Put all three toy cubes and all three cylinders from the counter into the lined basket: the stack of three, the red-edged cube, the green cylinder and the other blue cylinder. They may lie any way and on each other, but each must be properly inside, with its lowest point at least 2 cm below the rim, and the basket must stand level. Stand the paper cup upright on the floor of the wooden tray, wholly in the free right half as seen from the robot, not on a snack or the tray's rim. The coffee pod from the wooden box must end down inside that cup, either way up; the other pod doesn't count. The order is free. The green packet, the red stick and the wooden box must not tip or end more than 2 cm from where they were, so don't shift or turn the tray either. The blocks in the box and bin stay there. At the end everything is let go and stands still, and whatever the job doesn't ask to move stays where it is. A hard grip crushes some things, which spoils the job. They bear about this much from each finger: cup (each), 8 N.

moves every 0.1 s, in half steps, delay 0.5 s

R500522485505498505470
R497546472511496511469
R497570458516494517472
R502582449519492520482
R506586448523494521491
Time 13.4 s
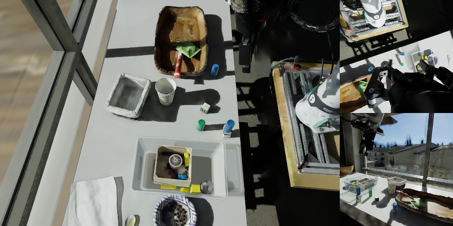C562 R558634361523594474461485409088e660550363

R508560465518496517500
R508560471520496518500
R505562474521496520500
R502576471523496523500
R504560476520498518500
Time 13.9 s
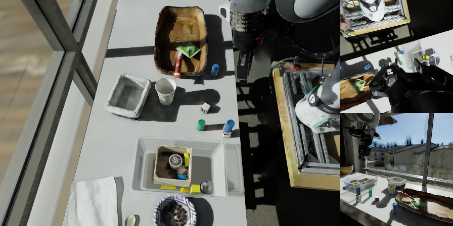C562 R556645354518597481466488407057e661550362

R506564479516498517500
R503568482514498516500
R501580482514498516500
R502564486513498512500
R502568486510500507500
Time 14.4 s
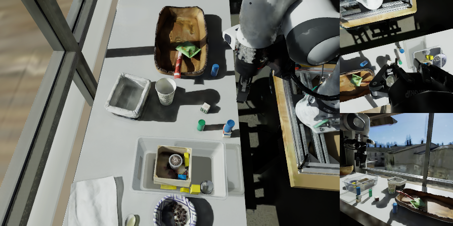C562 R557659347508599492471495404057e663550360

R499566489507502506500
R496566491
R496564491
R496552493
R496542493
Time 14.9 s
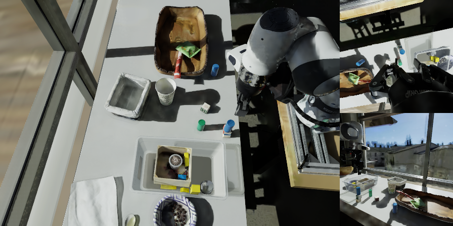C562 R557671344502600498473499404057e661550359

R495534495
R495528495
R497526497
R497524497
R497522497
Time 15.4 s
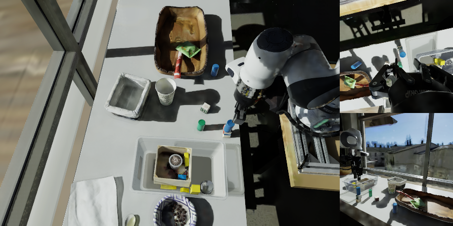C562 R557681343501600499473499404057e655549359

R497522497
R496516499
R496512499
R498506499
R498504499
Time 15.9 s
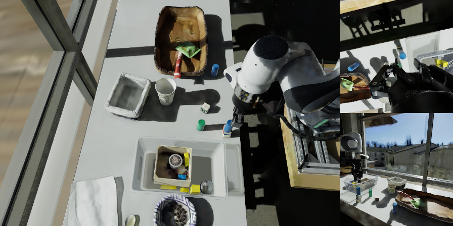C562 R557686342501600499473499404057e650549358

R498502501
hold
hold
hold
hold
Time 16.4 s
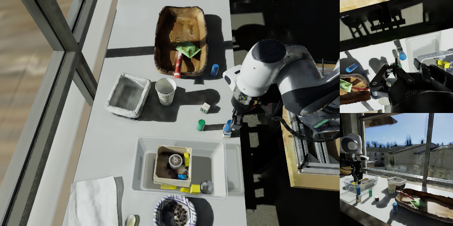C562 R557687342501600499473499404057e648549358

hold
hold
hold
R500516500
R499532502
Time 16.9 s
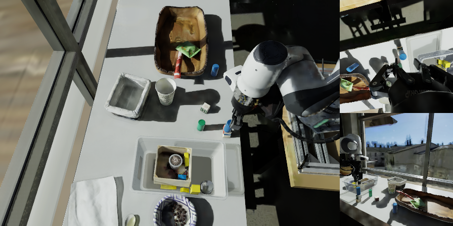C562 R557687342500600500472500404057e648549358

R501542502
R501540502
R499536502
R498530501
R497526503
R497524503
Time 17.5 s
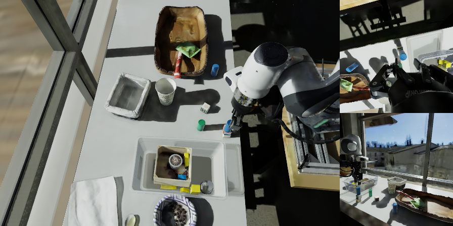C562 R557690342499600500472500404057e647549358

R498524506
R498524506
R498520506
R498514506
R496508505
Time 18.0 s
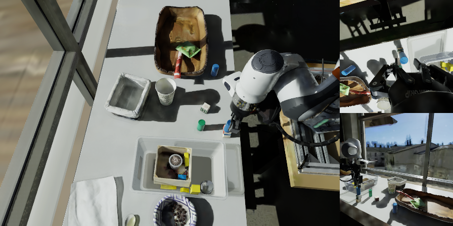C562 R557695342500600500472500404057e641549358

R496504505
R496502505
R497502503501500498460
R498502501499500498460
R498502499499500498460
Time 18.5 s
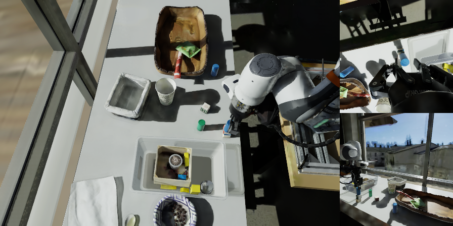C562 R558698342500600500472500404057e638550359

R496500499498500499460
R497498497498498499463
R497498497498498499470
R499498498498498499470
R501500498500498500470
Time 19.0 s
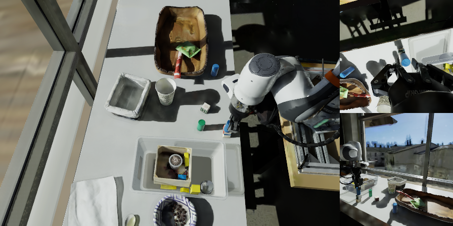C562 R558699343500600500472500404033e637550359

hold
hold
hold
hold
hold
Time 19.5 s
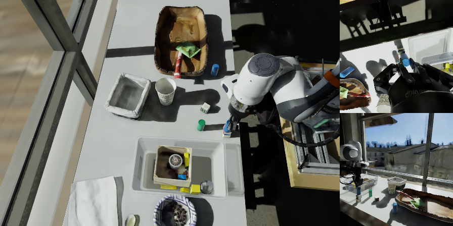C562 R557699343500600500472500404029e637550359

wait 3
R493472502
R486444505
R453420520
R422404534
R405420544
R401446549500502500490
R406470549
R431492539
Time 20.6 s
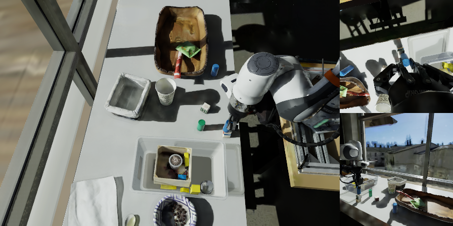C562 R555695342500600500473500404029e637550359

R429502538503500497490
R423504539
R413502544
R427502540
R424502541503498497490
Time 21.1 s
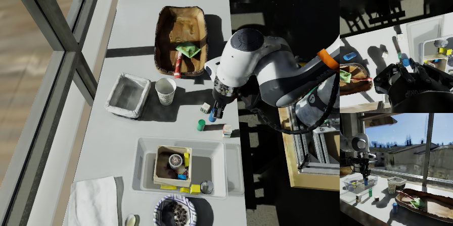C562 R538683348497600499472498404029e636550360

R420502542
R411500546504498499490
R427500540
R424502543
R421502545
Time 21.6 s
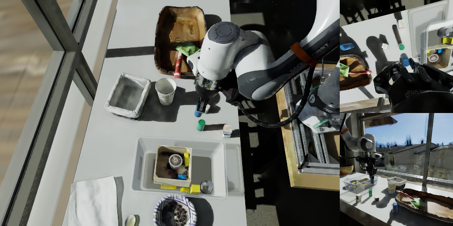C562 R524683353496600498472497404029e625552363

R410500548
R426502542
R422502543505500497490
R419504544
R410500548
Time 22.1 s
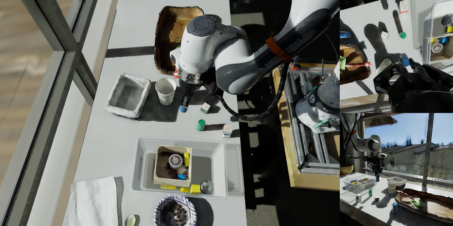C562 R510683359495600498473497404029e615556365

R426500542
R421502545504500499490
R417502545
R409502550
R426502544505500497490
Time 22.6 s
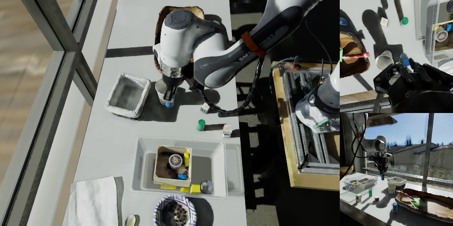C562 R496682364494600498472497404029e606561367

R421502545507500498490
R416502547507498498490
R408500549507498498490
R424502543505498497490
R421510545505500497490
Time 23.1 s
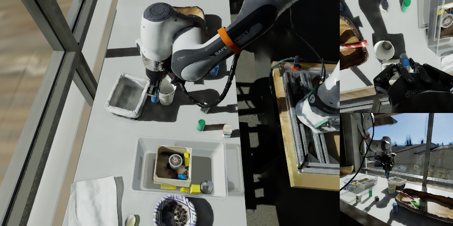C562 R482682369492600498472496404029e596568369

R416520547506500500490
R408524549506500500490
R424522543506500500490
R431540541507500498490
R435556538507500498490
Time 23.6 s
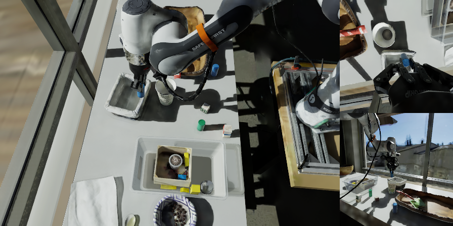C562 R469682374492600498472496404029e587577371

R435570538507500498490
R447558533507500498490
R459564528507498498490
R470562525507498498490
R480560521509498498490
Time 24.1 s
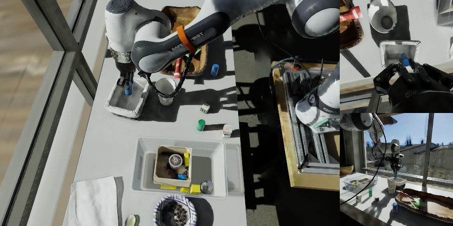C562 R458687378491600498472495404029e580588373

R484550520509500498490
R486542519509500498490
R487534517508500500490
R487528515508500500490
R489522516510500501490
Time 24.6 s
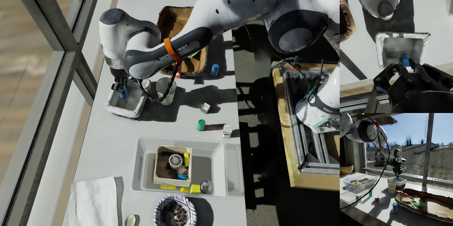C562 R452699381491600497472495404029e573600374

R489520516510498503490
R490518514510498503490
R490518514510498503490
R492520514510500501490
R492518514510500501490
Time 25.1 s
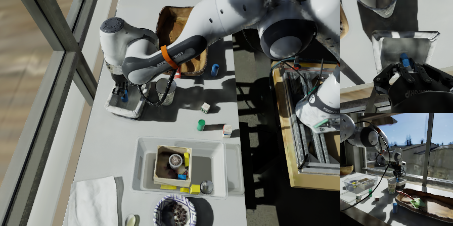C562 R451706381492600497472495404029e571606374

R490514514510500503490
R490508514510500503490
R490504514510500503490
R490500514510500503490
R490500514510500503490
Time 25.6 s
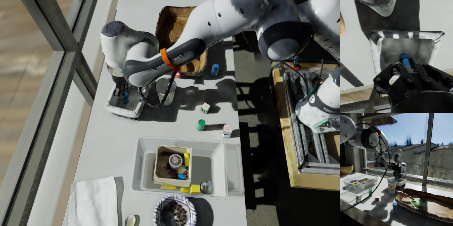C562 R451709381493600497472495404029e571608375

R492500514510500503490
R493502510508500500490
R496502507
R497502503
hold
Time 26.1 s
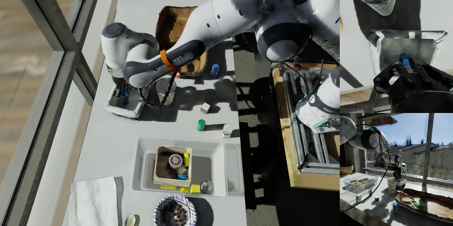C562 R451710382492600498472495404029e570608374

hold
hold
hold
R504498499
R504500499
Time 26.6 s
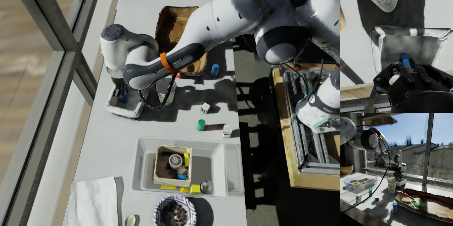C562 R450710383491600501473498404029e570609374

R504500499
R504500499
hold
hold
hold
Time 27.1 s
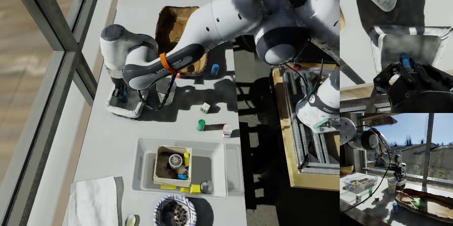C562 R449710383491600501472498404029e570610373

hold
R500498500499500502514
hold
hold
R500498500499500502496
R500498500499500502491
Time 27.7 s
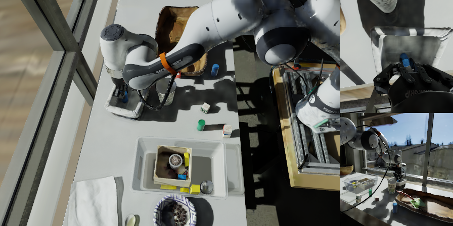C562 R450710383492600501472499404029e570610373

R500498500499500502491
hold
hold
hold
hold
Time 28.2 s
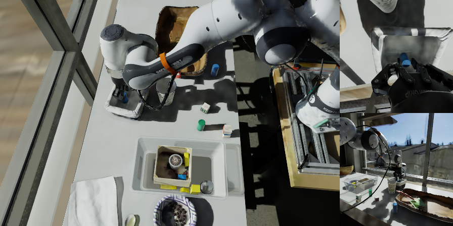C562 R450710383492600501472499404033e570610373

R504500499
R504500499
R504500499
R508470502
R512442503
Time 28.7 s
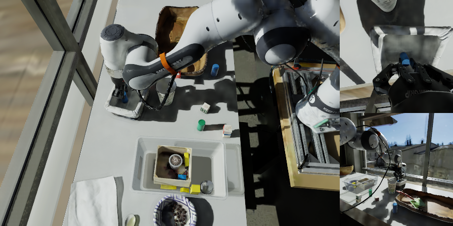C562 R449710383491600501472498404034e570609373

R544416514499500498524
R578400526499500496524
R604420531500498494521
R618444533497498495512
R619470529497496495500
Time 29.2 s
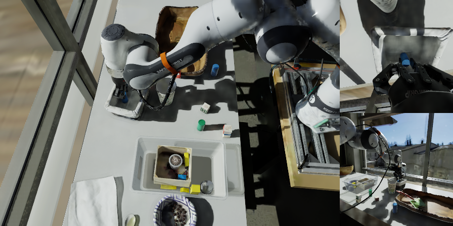C562 R450707384490600501472498404035e572604374

R597488517497494497500
R593496515497494497500
R589498516497494497500
R594496520496494499500
R574494518496494499500
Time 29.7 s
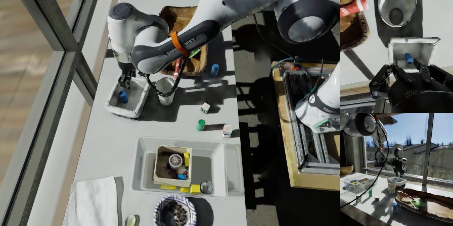C562 R465694391493600502470500405057e580588376

R575492521496496501500
R577490521496496501500
R584492525496496501500
R567490521496496501500
R569490521496496501500
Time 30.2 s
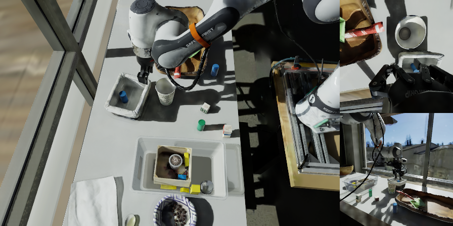C562 R479695395495600503471501404057e589577377

R570488524496496501500
R577490528496496501500
R561490525495496503500
R563490528
R567488529495496503500
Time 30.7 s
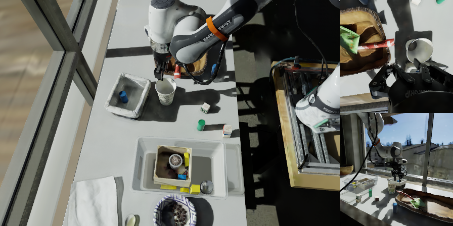C562 R496695400497600502471501404057e598568378

R574488531
R557488526
R558486529498496501500
R560486529
R568488533
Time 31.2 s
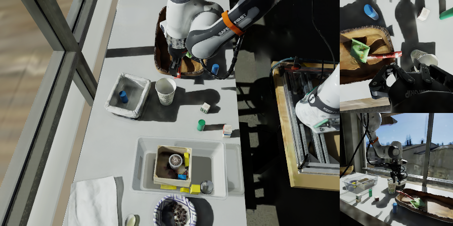C562 R509695404498600501471501404057e605563378

R552488529
R555488532
R557486533497498503500
R567488537
R549486532
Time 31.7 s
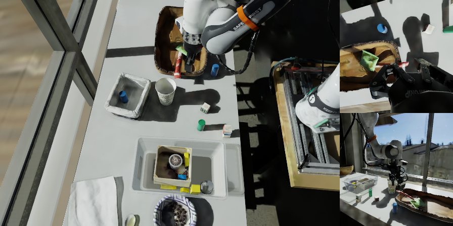C562 R526695410500600501471501404057e614558377

R549492532497496503500
R545496531
R541500530
R535500530499498504500
R524498527
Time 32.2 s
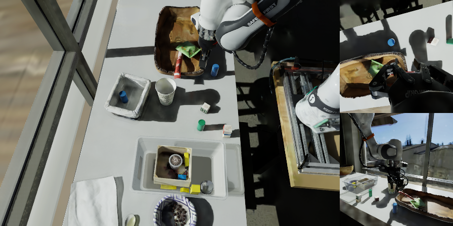C562 R540696415501600501471501404057e621555376

R510500524
R500502523
R494504521499496504500
R490506522
R487506523
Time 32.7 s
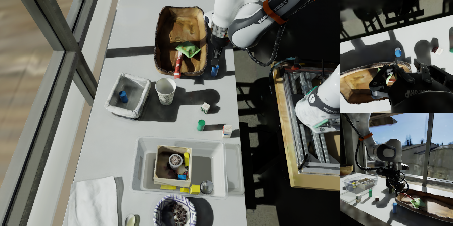C562 R551698418502600500471501404057e625553376

R485508523499496504500
R485512525
R483510524
R479506523
R475504522
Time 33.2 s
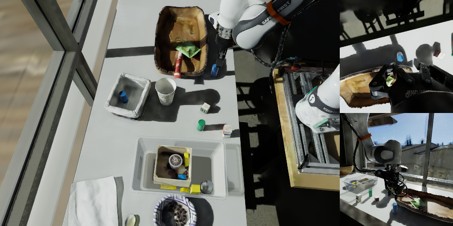C562 R555700418502600500471501404057e626553376

R473500522
R473500524
R473500524
R473500522
R477502516
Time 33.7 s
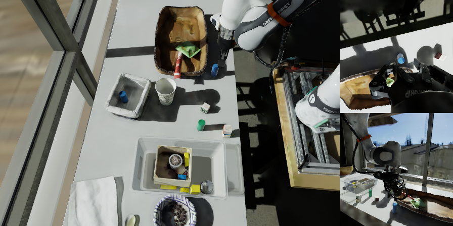C562 R556701418502600500471501404057e626553376

R483502510
R491502502
hold
R503498497
R504496495
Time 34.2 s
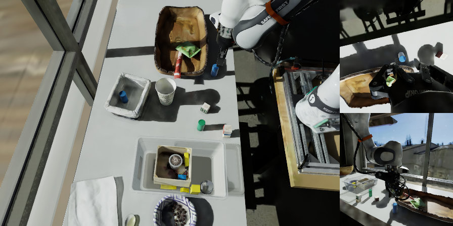C562 R554701421501600500472500404057e625553377

R504496495
R504496495
R504496495
R504496495
R504496495
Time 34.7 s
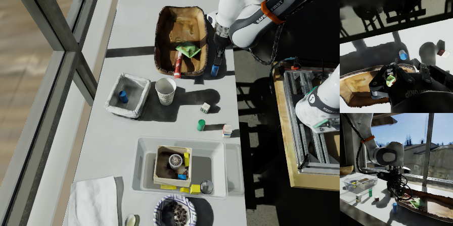C562 R553701422501600500473500404057e623554378

R504496495
R504496495
R504496495
R503496497
R503498497
R503500497
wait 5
R497520503
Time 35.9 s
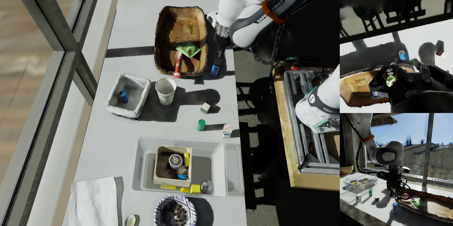C562 R553701421501600499473500404057e623554378

R497536503
R496548505
R492550506
R490550508
R489546509
R487542509
R487538511
R485536510
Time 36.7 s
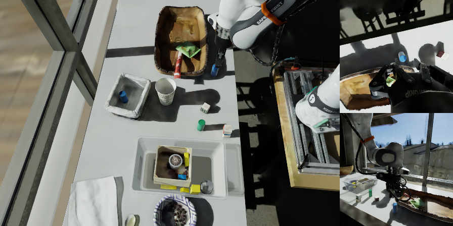C562 R554705420502600499472499404057e622555379

R485534510
R483534510
R483530510
R483524510
R482518512
